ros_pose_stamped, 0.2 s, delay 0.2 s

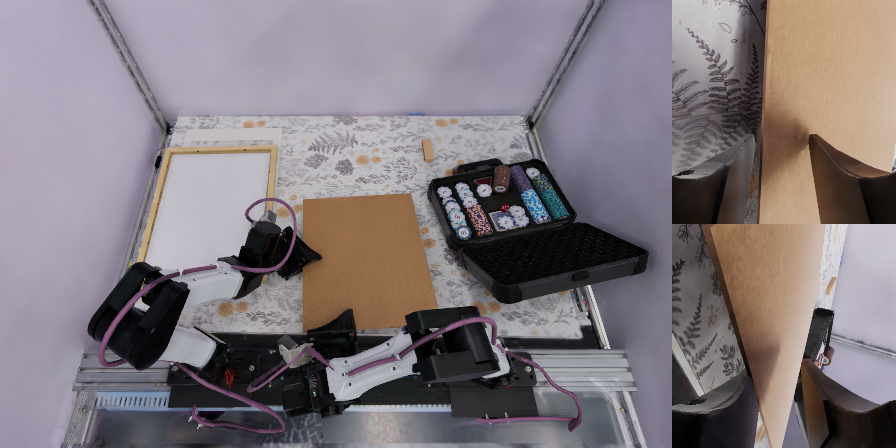R 93 7 77, 91 9 -40, 41 0 91, 31. L 257 96 37, 57 -49 -66, 23 -68 70, 42. Camera -176 8 954, 50 2 -86, 1 -100 -2
right_pose: {position: {x: 0.0933, y: 0.0073, z: 0.0770}, orientation: {x: 0.575, y: 0.610, z: 0.411, w: 0.359}}
right_gripper: {position: 0.0307}
left_pose: {position: {x: 0.2566, y: 0.0959, z: 0.0369}, orientation: {x: 0.885, y: 0.219, z: 0.238, w: 0.336}}
left_gripper: {position: 0.0416}

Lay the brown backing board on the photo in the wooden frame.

right_pose: {position: {x: 0.0933, y: 0.0072, z: 0.0771}, orientation: {x: 0.573, y: 0.612, z: 0.410, w: 0.360}}
right_gripper: {position: 0.0547}
left_pose: {position: {x: 0.2624, y: 0.0909, z: 0.0655}, orientation: {x: 0.846, y: 0.218, z: 0.275, w: 0.400}}
left_gripper: {position: 0.0245}
